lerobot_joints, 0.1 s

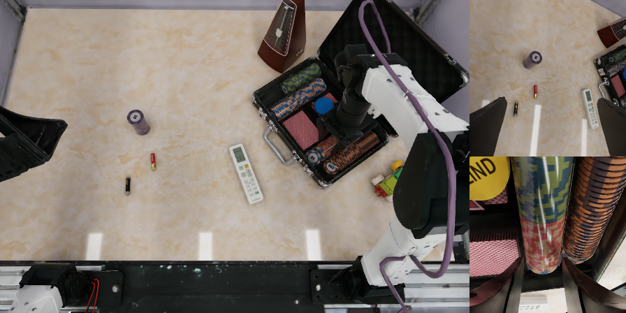R joints 4 111 81 -65 7 59, 321 -268 52, -7 -12 -99, -81 -57 13, 41. L joints -2 44 67 -49 7 -28, 236 265 322, 89 -14 -44, 10 -88 47, 93. Camera 45 -30 779, 31 -1 -95, -1 -100 1
{"right_j1.pos": 4.3, "right_j2.pos": 111.4, "right_j3.pos": 81.4, "right_j4.pos": -65.0, "right_j5.pos": 7.1, "right_j6.pos": 58.8, "right_grip.pos": 43, "left_j1.pos": -1.9, "left_j2.pos": 44.1, "left_j3.pos": 66.9, "left_j4.pos": -48.9, "left_j5.pos": 6.8, "left_j6.pos": -28.3, "left_grip.pos": 99}

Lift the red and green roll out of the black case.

{"right_j1.pos": 4.2, "right_j2.pos": 113.9, "right_j3.pos": 81.3, "right_j4.pos": -63.8, "right_j5.pos": 7.0, "right_j6.pos": 58.8, "right_grip.pos": 43, "left_j1.pos": -1.9, "left_j2.pos": 44.1, "left_j3.pos": 66.9, "left_j4.pos": -48.9, "left_j5.pos": 6.8, "left_j6.pos": -28.3, "left_grip.pos": 99}
